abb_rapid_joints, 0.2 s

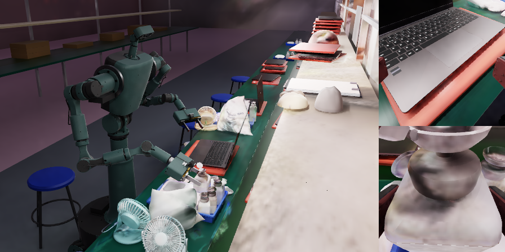R joints 121 -79 60 95 -23 -47 -137, 543 -374 108, 91 1 -42, 1 -100 0, 65. L joints -65 -81 132 -148 11 45 13, 314 211 110, 69 -57 -44, -64 -77 0, 86. Camera 965 -1677 853, -32 88 -34, 94 34 0
T_ROB_R: MoveAbsJ [121.3,-79.5,59.7,94.7,-23.2,-47.1,-136.7], vmax, fine, tool0;
T_ROB_R: g_MoveTo 64.6;
T_ROB_L: MoveAbsJ [-64.6,-81.5,132.1,-147.9,10.8,45.2,13.2], vmax, fine, tool0;
T_ROB_L: g_MoveTo 85.6;

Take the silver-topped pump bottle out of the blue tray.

T_ROB_R: MoveAbsJ [121.9,-77.7,58.0,102.0,-19.3,-52.4,-139.8], vmax, fine, tool0;
T_ROB_R: g_MoveTo 39.8;
T_ROB_L: g_MoveTo 85.7;
